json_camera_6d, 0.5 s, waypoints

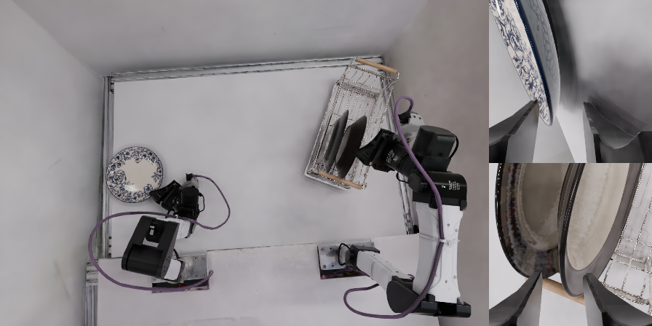R 342 -29 754, -23 -43 87, 93 18 33, 31. L -335 121 1002, -71 -44 55, 35 47 81, 32. Camera 1031, 0 -17 -98
{"right": {"position": [0.342, -0.029, 0.754], "rotation": [0.298, -0.885, -0.358, 0.926, 0.176, 0.334], "gripper": 0.031}, "left": {"position": [-0.335, 0.121, 1.002], "rotation": [0.616, -0.767, 0.179, 0.347, 0.468, 0.813], "gripper": 0.032}}

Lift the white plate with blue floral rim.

{"right": {"position": [0.340, -0.015, 0.753], "rotation": [0.290, -0.898, -0.330, 0.927, 0.178, 0.330], "gripper": 0.031}, "left": {"position": [-0.347, 0.103, 1.007], "rotation": [0.627, -0.764, 0.153, 0.349, 0.451, 0.822], "gripper": 0.024}}
